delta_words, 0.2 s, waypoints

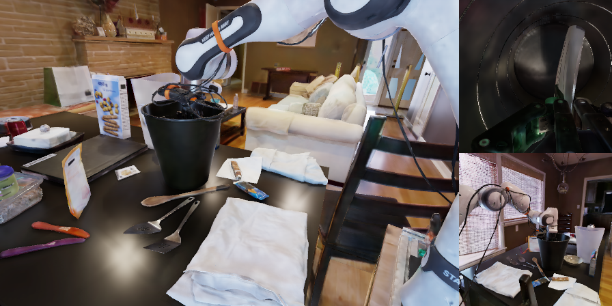R -126 310 806, -10 99 -1, -81 -8 58, 5. Camera 479, 2 41 91, 100 -4 0

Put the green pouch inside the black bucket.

R left 3 down 3 away 3 tipleft 1 close 5
